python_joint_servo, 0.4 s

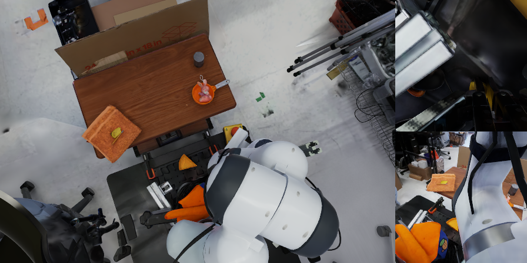R joints -43 15 -6 -169 -2 182 97, 198 -228 -9, -3 1 -100, 58 -81 -3, 9. Camera 186 -17 1154, 16 -6 -99, -33 -94 0
arm.servo_j([-0.755, 0.255, -0.104, -2.943, -0.033, 3.182, 1.698])
arm.gripper.move(0.009)

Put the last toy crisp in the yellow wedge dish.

arm.servo_j([-0.679, 0.148, -0.158, -2.967, -0.041, 3.097, 1.726])
arm.gripper.move(0.000)
